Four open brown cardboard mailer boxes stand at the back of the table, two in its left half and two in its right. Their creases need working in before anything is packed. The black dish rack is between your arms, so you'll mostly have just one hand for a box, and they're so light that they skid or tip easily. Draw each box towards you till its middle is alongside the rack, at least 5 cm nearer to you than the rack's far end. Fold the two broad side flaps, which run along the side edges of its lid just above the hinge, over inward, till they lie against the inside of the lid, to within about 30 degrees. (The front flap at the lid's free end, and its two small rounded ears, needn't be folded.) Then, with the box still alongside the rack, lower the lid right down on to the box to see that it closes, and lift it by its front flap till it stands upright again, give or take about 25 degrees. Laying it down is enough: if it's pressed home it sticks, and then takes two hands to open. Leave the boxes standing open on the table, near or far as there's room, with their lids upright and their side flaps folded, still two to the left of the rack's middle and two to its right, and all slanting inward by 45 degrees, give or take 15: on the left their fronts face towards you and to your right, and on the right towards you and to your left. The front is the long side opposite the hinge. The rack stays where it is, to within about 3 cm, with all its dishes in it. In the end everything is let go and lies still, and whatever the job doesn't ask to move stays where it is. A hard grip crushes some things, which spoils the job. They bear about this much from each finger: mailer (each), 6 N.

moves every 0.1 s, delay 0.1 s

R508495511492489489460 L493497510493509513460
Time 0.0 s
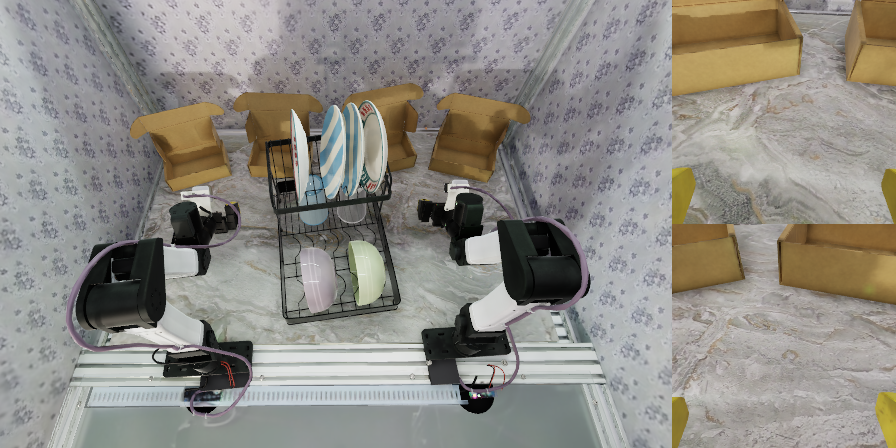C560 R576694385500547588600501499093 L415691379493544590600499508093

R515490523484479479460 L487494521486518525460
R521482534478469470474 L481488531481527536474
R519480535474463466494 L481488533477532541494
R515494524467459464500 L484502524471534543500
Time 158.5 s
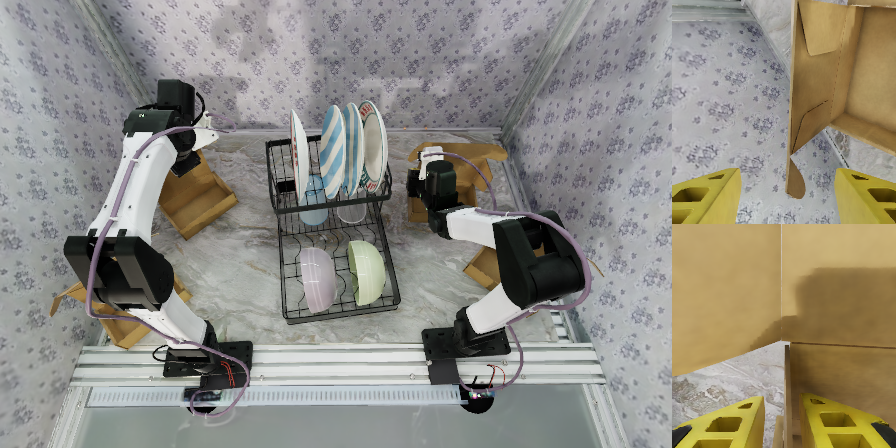C560 R557677400496540591600498505016 L404645383451575544554566448045

R500502500
hold
R500502499
R500502499
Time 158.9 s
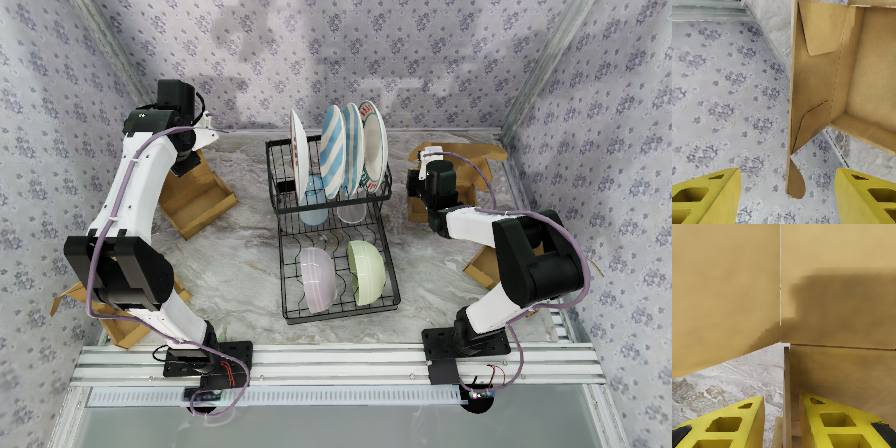C560 R557677400496540591600498505016 L404645383451575544554566448045

R500502499
R500502499
R500502499
hold
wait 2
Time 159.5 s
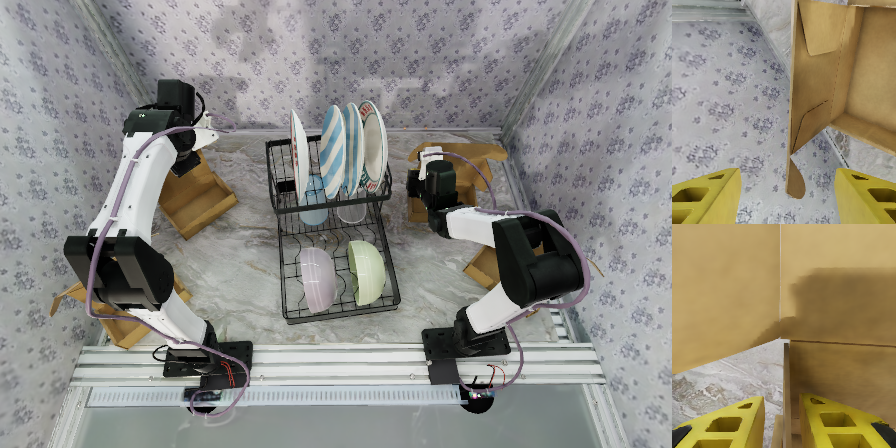C560 R557677400496541591600498505016 L404645383451575544554566448045

R500500500500500500495
R500500500500500500495
R500500500500500500495
R500500500500500500495
R500500500500500500495
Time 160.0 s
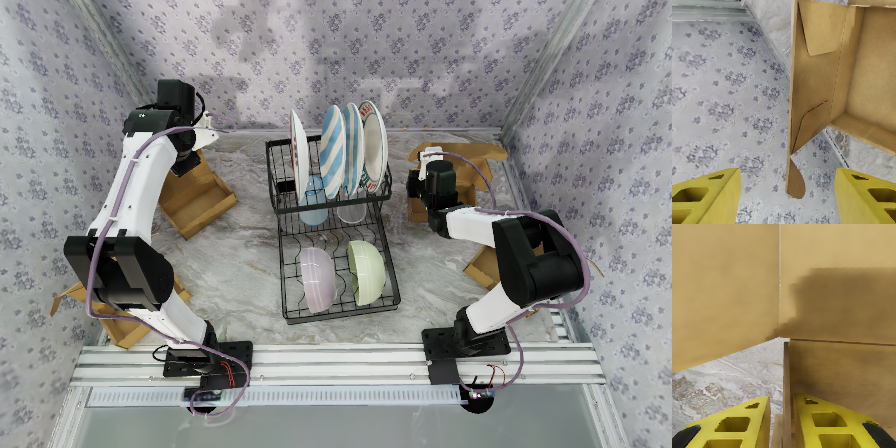C560 R557677400496541591600498505006 L404645383451575544554566448045

R500500500500500500495
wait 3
R500500500500501500509
R500494501506501501500
R500488502511501501500
R500488500513501501500
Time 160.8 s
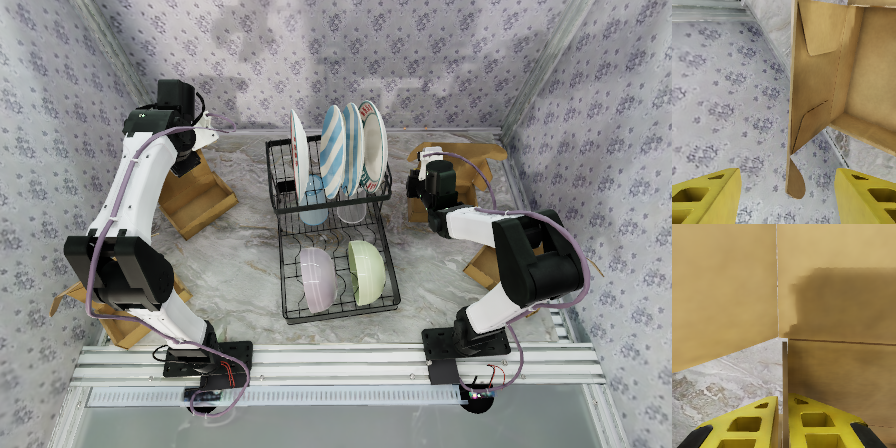C560 R557677400495540592600499506002 L404645383451575544554566448045

R500490497514501501500
R502492494514501500500
R502492494514502500500
R502491494514502499500
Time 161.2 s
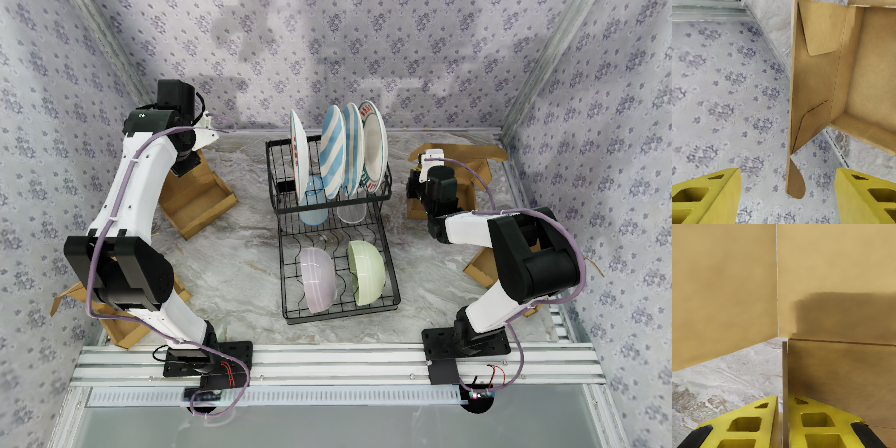C560 R557677399495531595600499506002 L404645383451575544554566448045

R501490494514502499500
R501490493514502499500
R500490492515502500500
R500490491515502500500
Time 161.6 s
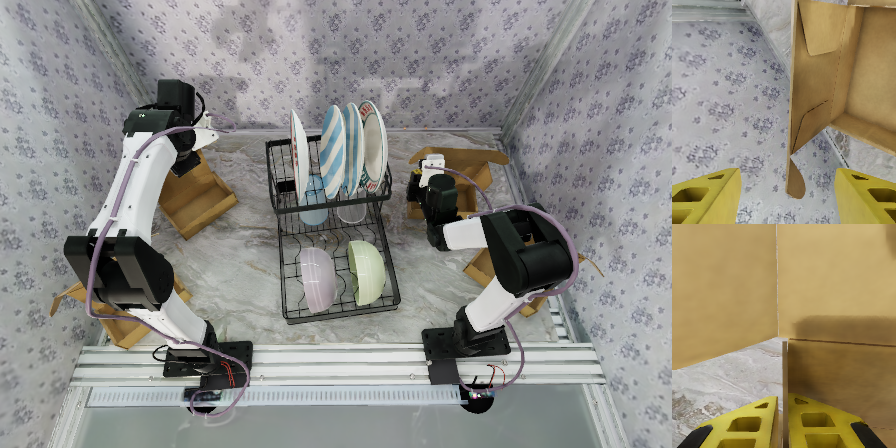C560 R557677399495524597600498505002 L404645383451575544554566448045

R500489491515501500500
R500496490511501499500
R501504489508501498500
R501503490506501498500
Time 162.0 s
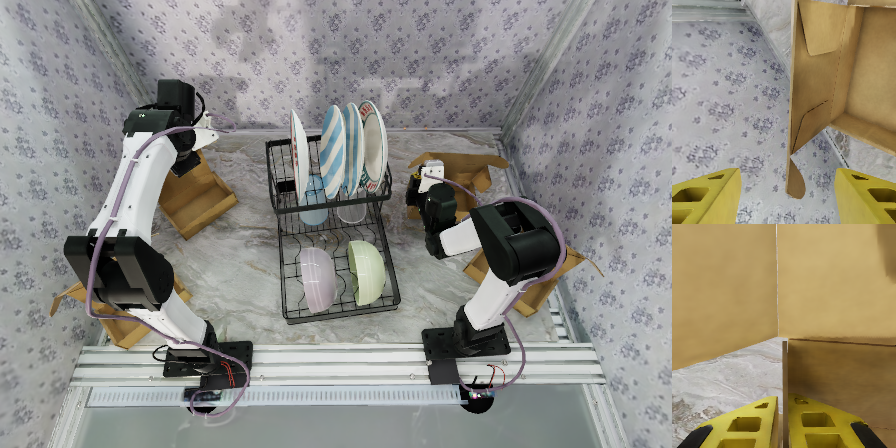C560 R557678397495517598600497506002 L404645383451575544554566448045

R501501491504502499500
R502499492503502500540
R502499492502502500540
R502499492502502500540
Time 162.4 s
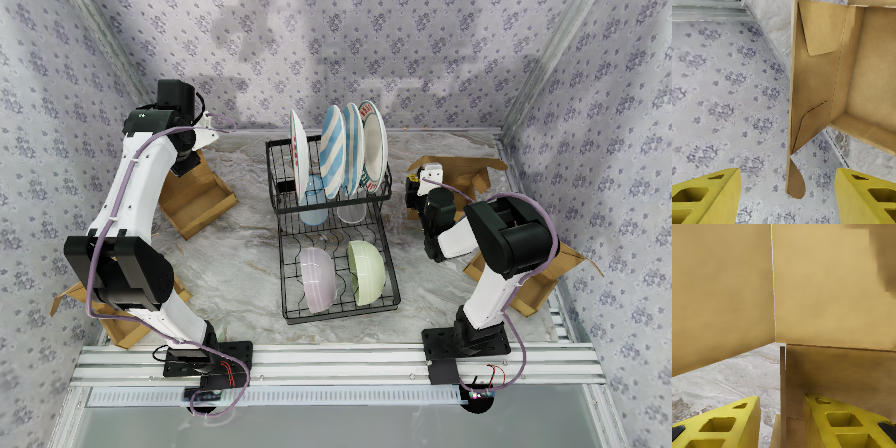C560 R557679397495514599600496506031 L404645383451575544554566448045

R502500492502502500539
R501499494502501500529
R501497497502501500511
R500498499
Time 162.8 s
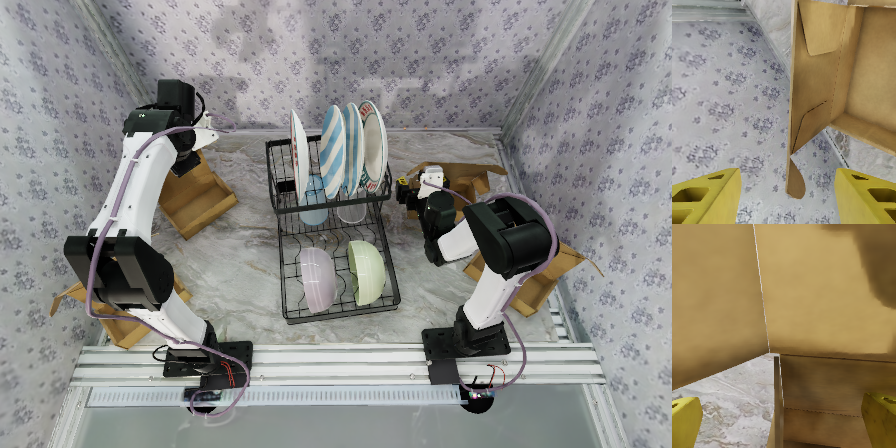C560 R557679395496513599600496504079 L404645383451575544554566448045

hold
hold
hold
R500502500
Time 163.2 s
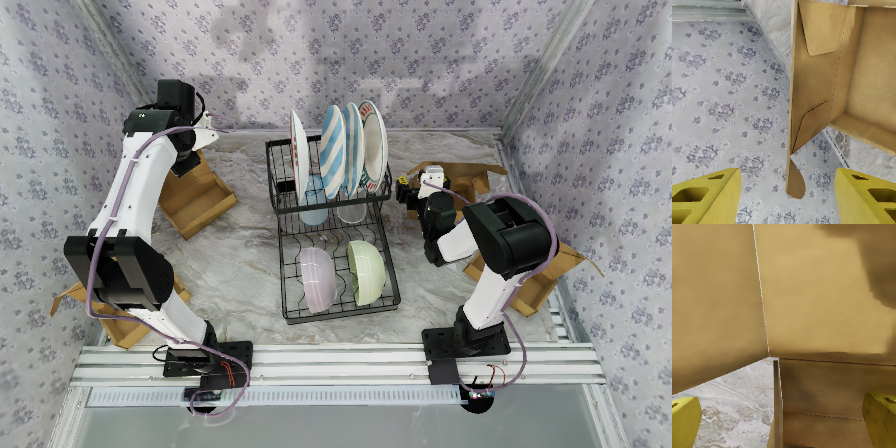C560 R557678395497512599600496504080 L404645383451575544554566448045

R499504499498495499500
R497505498496491499500
R500505497496490498500
R502503498496489498500
R504502497496489498500
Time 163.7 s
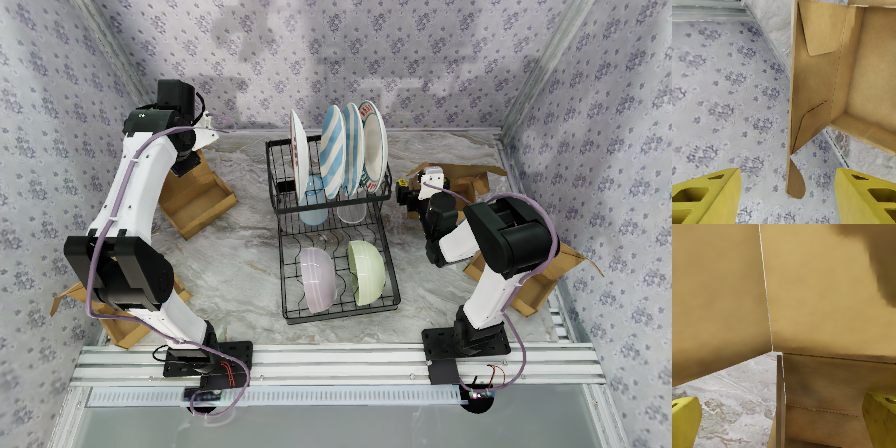C560 R557680395493513599600495508080 L404645383451575544554566448045

R503499497496489498500
R502497496497489499500
R501496496497489499500
R502497496497489499500
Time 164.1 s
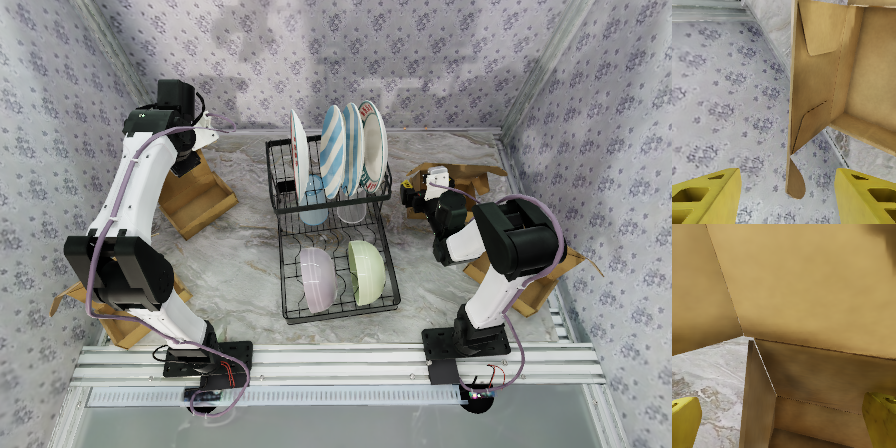C560 R560680394486516598599493516080 L404645383451575544554566448045

R503498496497489498500
R506495497498491498500
R509493498499493498500
R506492498499495499500
